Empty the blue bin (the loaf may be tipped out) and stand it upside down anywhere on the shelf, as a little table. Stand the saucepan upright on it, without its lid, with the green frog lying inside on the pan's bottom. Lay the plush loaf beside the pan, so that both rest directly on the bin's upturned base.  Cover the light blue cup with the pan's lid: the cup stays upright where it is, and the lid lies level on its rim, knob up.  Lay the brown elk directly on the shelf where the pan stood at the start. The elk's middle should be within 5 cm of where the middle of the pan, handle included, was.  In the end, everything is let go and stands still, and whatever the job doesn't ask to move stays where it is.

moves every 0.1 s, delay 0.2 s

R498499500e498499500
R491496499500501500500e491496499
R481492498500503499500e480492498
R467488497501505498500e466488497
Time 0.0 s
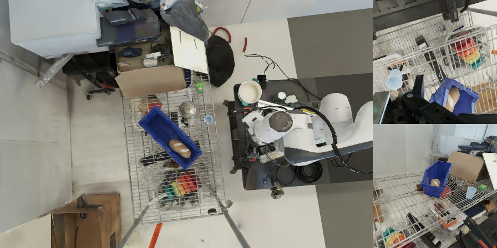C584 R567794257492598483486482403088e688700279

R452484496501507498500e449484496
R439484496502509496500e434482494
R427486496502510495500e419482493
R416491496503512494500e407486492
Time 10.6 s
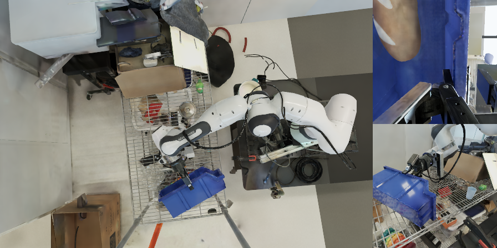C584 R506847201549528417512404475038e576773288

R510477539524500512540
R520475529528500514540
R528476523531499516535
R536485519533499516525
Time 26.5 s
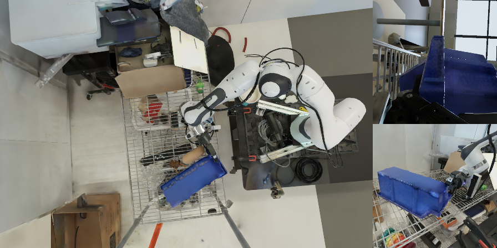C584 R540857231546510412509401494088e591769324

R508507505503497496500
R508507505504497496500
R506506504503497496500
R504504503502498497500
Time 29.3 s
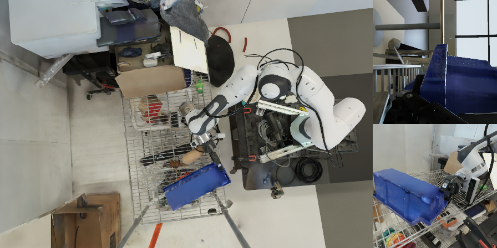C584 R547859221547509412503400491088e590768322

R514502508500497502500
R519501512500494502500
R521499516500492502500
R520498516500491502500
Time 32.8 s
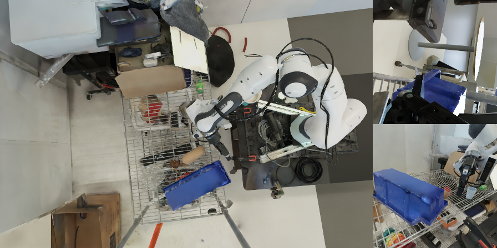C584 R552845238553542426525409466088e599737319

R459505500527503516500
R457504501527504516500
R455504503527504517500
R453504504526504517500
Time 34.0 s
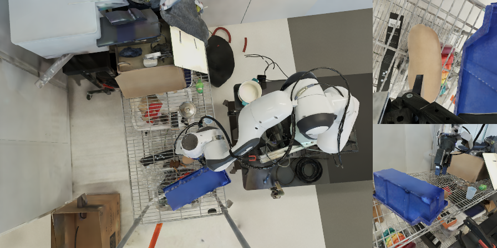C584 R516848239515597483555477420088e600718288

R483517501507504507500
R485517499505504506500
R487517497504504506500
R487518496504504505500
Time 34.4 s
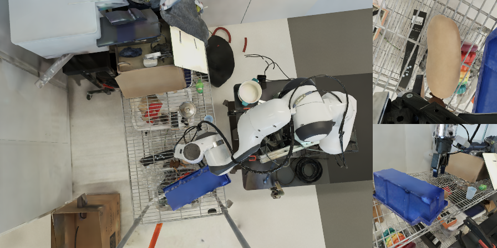C584 R512850241507600494556491418088e599719283

R488519495503504505500
R488519494503504505500
R490518493501503504500
R491516493500503503500
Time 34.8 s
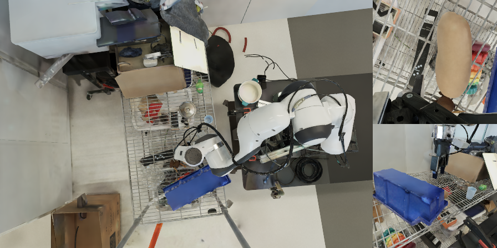C584 R510852242503600500556498417088e598719280

R493514493498503502500
R493513493498503502500
R494513493498503501500
R494513493498503501500
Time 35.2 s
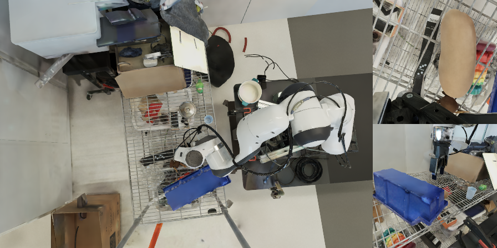C584 R509853242501600502556501417088e598720279

R495512493498503501500
R496509495
R498504496
R499500498
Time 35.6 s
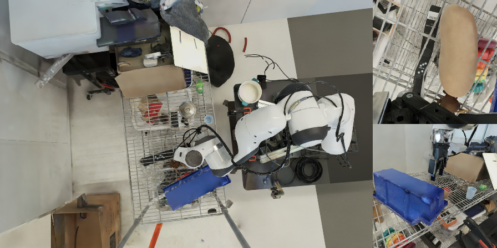C584 R508856241501600501554500416088e596721279

R500497499
R501496499
R502497500
R503498500
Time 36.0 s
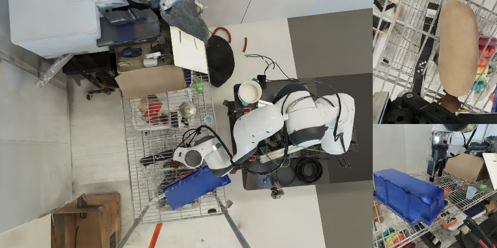C584 R507857240500600500553500415088e595723280

R503498501
R503498502
R503498502
R503498502
R503498502
R505513503500499500500
R508528504500498499500
R508537504500497500500
R504547502
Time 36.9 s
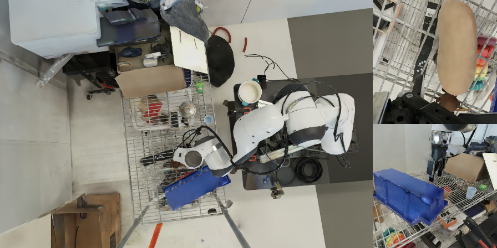C584 R507857240500600500554500416088e595723280

R501552501
R498554499
R496555498
R493541497
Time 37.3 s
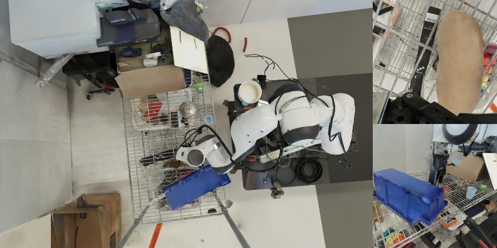C584 R510868242501600501556500417088e592727280

R491527497
R489514497500500501460
R489507498500500501460
R490506499501500501460
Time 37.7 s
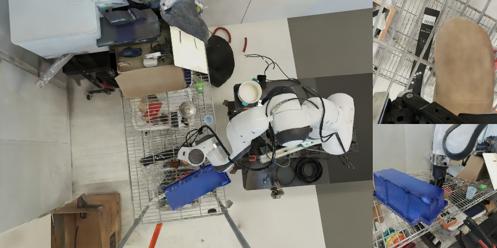C584 R512878241502600500556499417086e587733280

R493507499501500501460
R495507499501500501460
R497507499500500500460
R498505500500500500460
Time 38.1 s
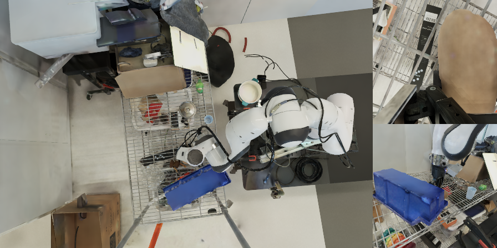C584 R510879241501600500556500417052e587734279

R500505500499500500460
R501505501499500500460
R501505501
R501505501
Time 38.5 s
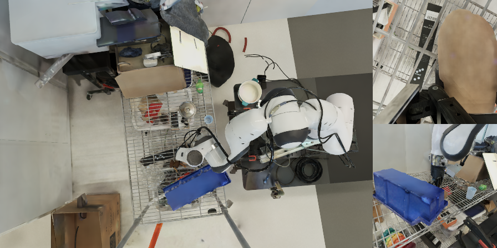C584 R509879241500600501556500417051e587734278

R501505501
R501505501
R501505501
R501505501
R501491501
R501477501
R501456499500501500490
R502436497
R501426480500503498490
R502424464500503498490
R501429450500503497490
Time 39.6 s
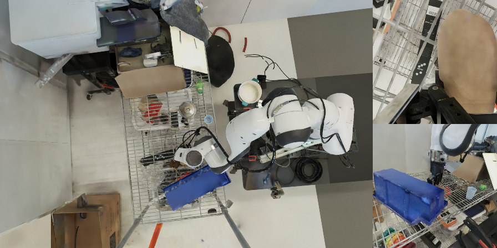C584 R506872240498600500555501417051e588731278

R500437442500503497490
R498443439500503497490
R496446439500504497490
R494446440500504497490
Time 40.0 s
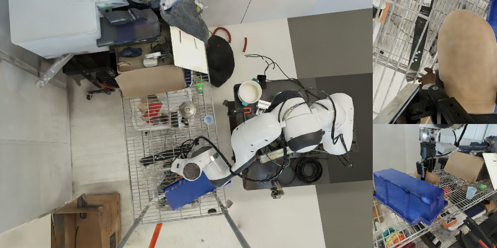C584 R503854225498600500553501415051e593725273

R492446440500504497490
R492456443499504497490
R492468446499503496490
R494479452499503496490
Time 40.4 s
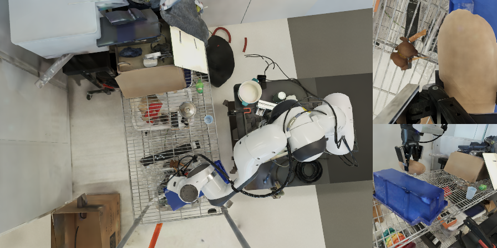C584 R500840207497600501550503414051e594726265

R496498464498503496490
R497510476498502496490
R499516486499502496490
R499513493500501497490
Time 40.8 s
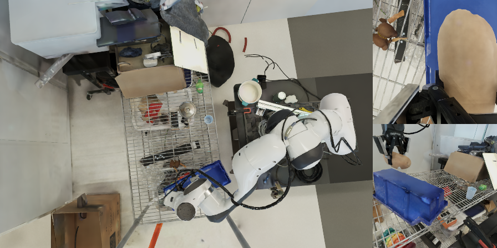C584 R497836193497600501548502412051e592730259

R500508496
R500503497
R500500498
R500499499
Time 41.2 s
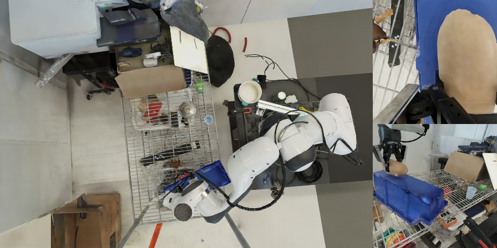C584 R497843191500600500547500412051e589735257

R501499499
R501501499
R501503500
R501503500
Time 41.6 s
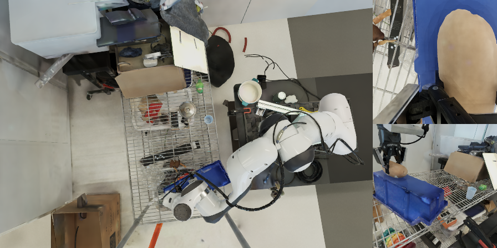C584 R497845191500600500547500412050e588737256

R501503500
R501503500
R501503500
R501503500
R501503500
R501503500
R501503500
R501503500
R501503500
R501503500
R501503500
R501503500
R501505500
R501507500
R501507500500500500538
R501506500500500500538
R501507500500500500538
R501503499499500500529
R500476498499500500520
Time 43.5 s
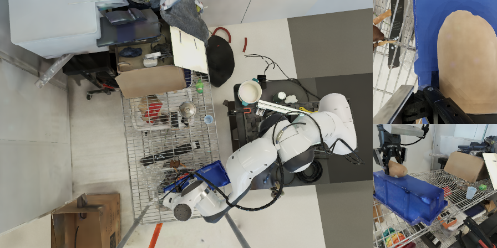C584 R497847191501600501547501412063e588737256

R499450499499500501511
R503431507500500500471
R511422515500500499469
R522425535500501497473
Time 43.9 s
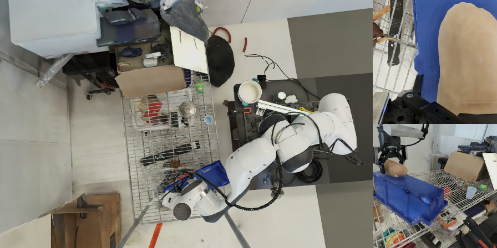C584 R495845190498600500547501411086e588737256

R530433552500501496483
R531456547500500495493
R532474549500500495500
R532488546500499495500
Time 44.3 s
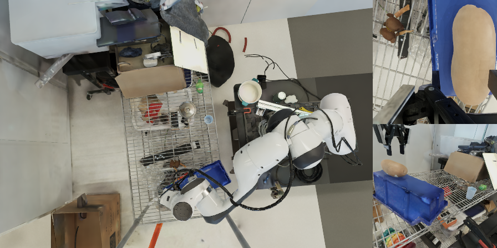C584 R494825198496600500544502410057e593727260

R530494547500499496500
R526494537499499497500
R522498537
R519502538498500498500
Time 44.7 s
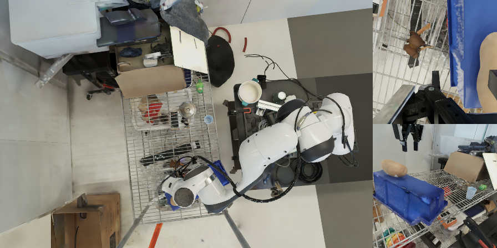C584 R497823212499600502542502409057e598720267

R518507542
R516506535
R515506536498500499500
R514507538
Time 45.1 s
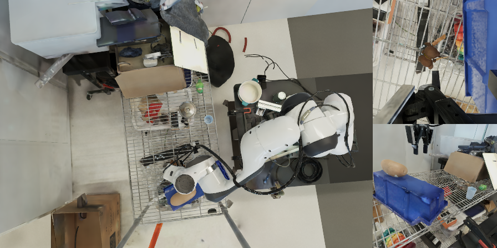C584 R498826223499600502541502409057e600717271

R514508542
R514504535498500499500
R514505536
R514505537
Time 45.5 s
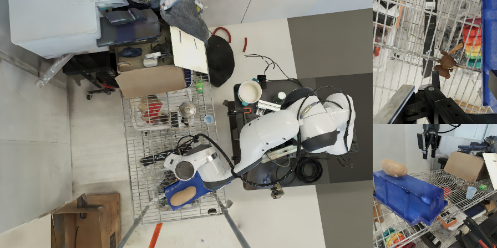C584 R498831234500600502539502408057e600717275

R514507541498500499500
R513504534
R513505535
R512506535498500500500
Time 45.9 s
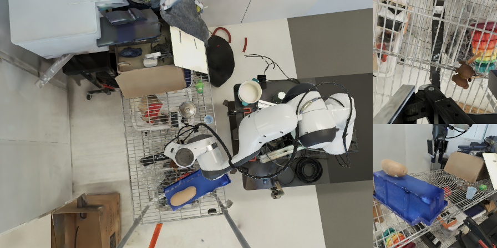C584 R498835246500600502538502408057e601717278

R512508539
R512505532498500500500
R512506534498501499500
R511507535
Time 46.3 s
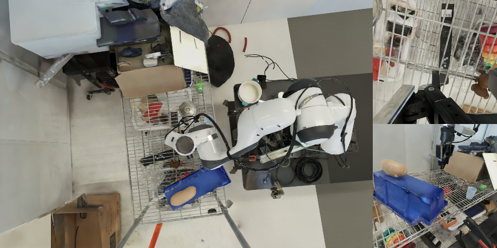C584 R498839257500600502537502407057e601717282

R509510538
R508508530497500500500
R507511531497500500500
R507512533497500500500
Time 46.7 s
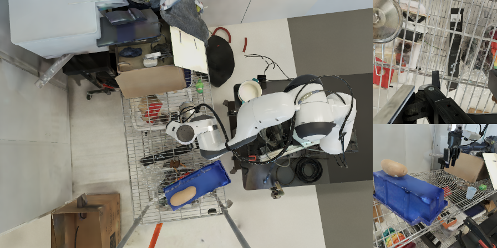C584 R499843269500600503535503406057e601717285

R507514537497501500500
R507511530497500500500
R506512532497500499500
R506512533
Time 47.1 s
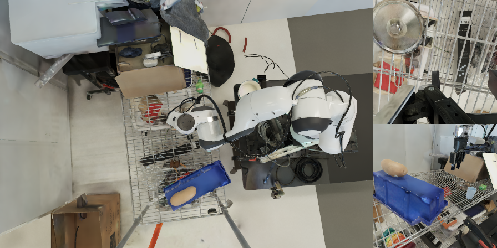C584 R499847280500600503533503406057e600718289

R504512535497500500500
R502510530
R501509527497500500500
R500507522
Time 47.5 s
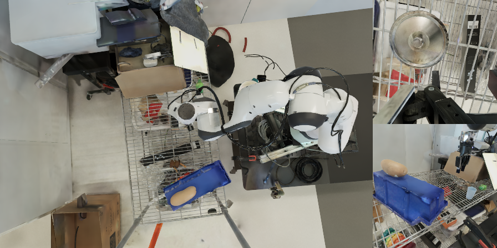C584 R500852291500600503532502405057e599720293

R499505518497500500500
R499504516
R499503513
R499502511
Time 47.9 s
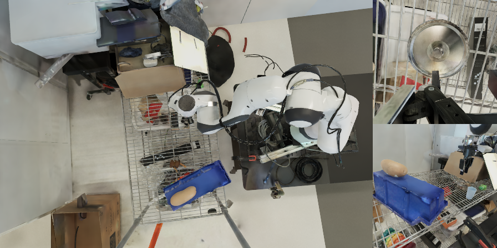C584 R501855299501600502530502405057e598722296

R499501508
R499500507
R499499507
R499499508498500501500
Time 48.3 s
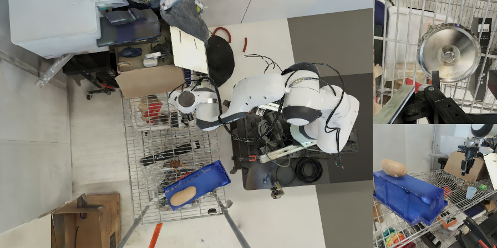C584 R501857303501600502530502405057e597724297

R499499506
R500498503
R500497501
R500496499
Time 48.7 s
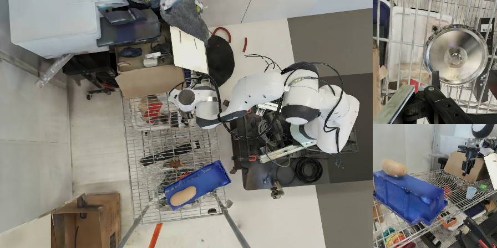C584 R500858305500600502529502404057e597724298

R500496499
R500496499
R500496499
R501497499
R501497498
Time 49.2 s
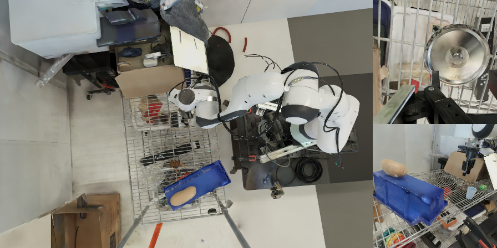C584 R500858306500600502530502404057e597724298

R501497497
R501498497
R502498498
R502498499
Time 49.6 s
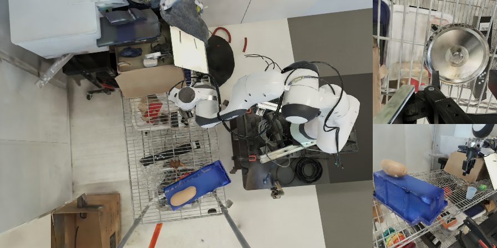C584 R500858306500600500530500405057e597724299

R502499500
R502499501
R502499501
R502499500
R502499500
R503499500
R503500500
R503500500
R503500500
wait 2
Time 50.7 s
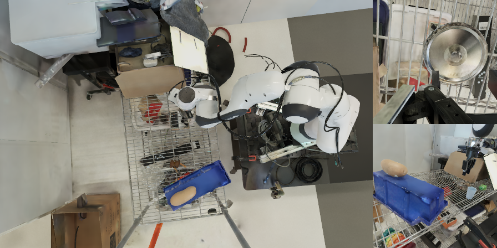C584 R500857305500600500530500405057e598724299

hold
hold
hold
R500513501500500499480
R501523501500500499480
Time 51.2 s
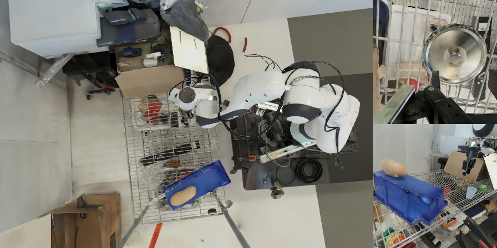C584 R500857305500600500530500405057e598724299

R501529502500500500483
R498533503500500500493
R495532503
R493529503
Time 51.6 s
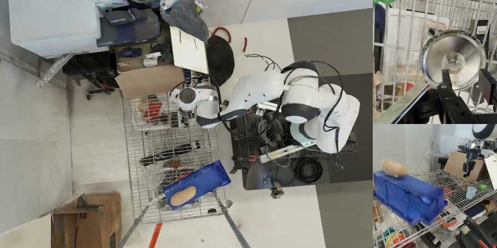C584 R502861305502600500530499405036e597725299

R491525503
R489519504502499502500
R489517504502499502500
R488516504502499503500
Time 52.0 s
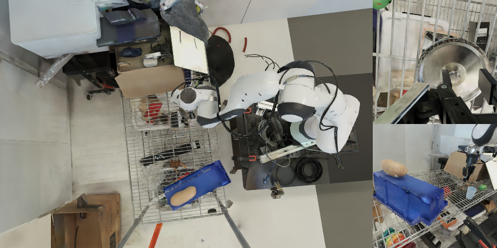C584 R504867305503600498529497404037e595728300

R487517504502499503500
R488519504503499502500
R488518504503499502500
R488515504503498502500
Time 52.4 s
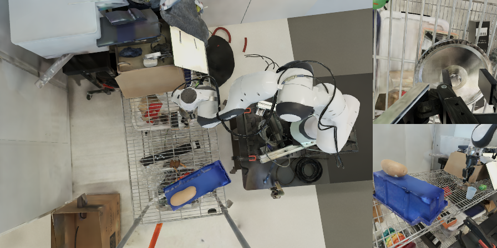C584 R504869305502600498529497404037e594729301

R487512504503499502500
R487510505503499502500
R487509505503499502500
R487509505503499502500
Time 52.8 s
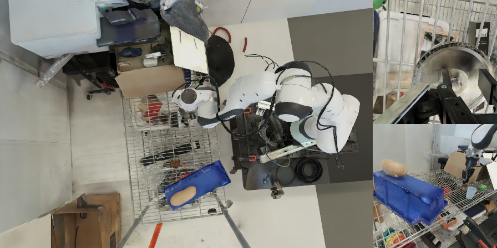C584 R504871305502600498529497404037e594730301

R489509503
R492508502
R495505501
R498501501
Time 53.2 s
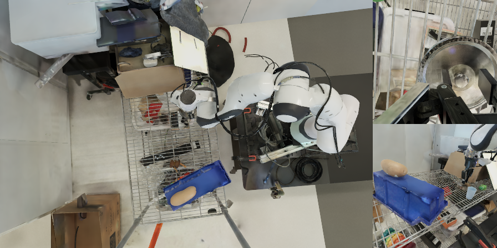C584 R502873306501600500531499405037e592732301

hold
R502498500
R502498500
R502498500
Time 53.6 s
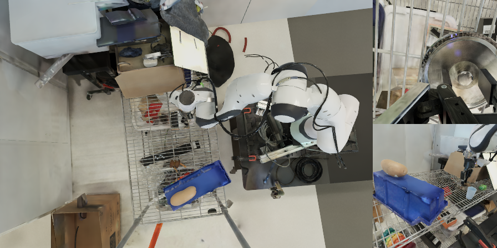C584 R501874306500600500530500405037e591733300

R502498500
R502498500
R502498500
R502498500
R502498500
R502498500500500500463
R502498500500500500463
R502498500500500500467
R503499499500500500477
R504487499500500500483
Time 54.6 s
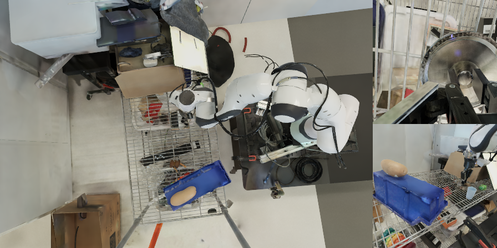C584 R500874306500600500530500405020e591733300

R505474498500500500483
R514460493500500500483
R524451488
R539447480
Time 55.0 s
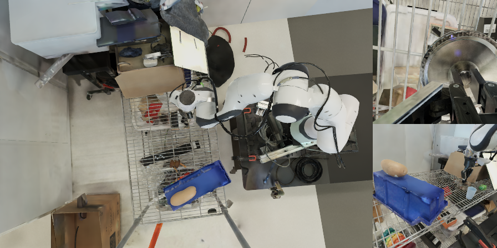C584 R500871306499600501530501405017e593731300

R550447474498500498490
R543462478498501497490
R532476485498501497490
R520488492498501498490
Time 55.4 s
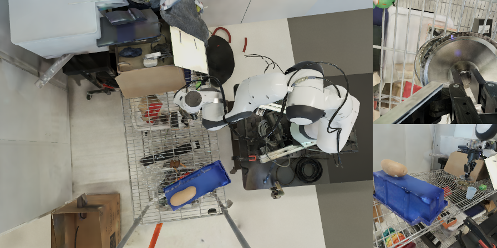C584 R507857302498600502531502405017e600720297

R511496494497501498490
R506499495497501498490
R503499495497501499490
R501499496
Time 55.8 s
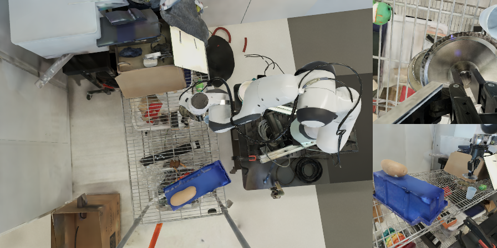C584 R513853301499600502531502405017e606715295

R500498497
R500499498
hold
hold
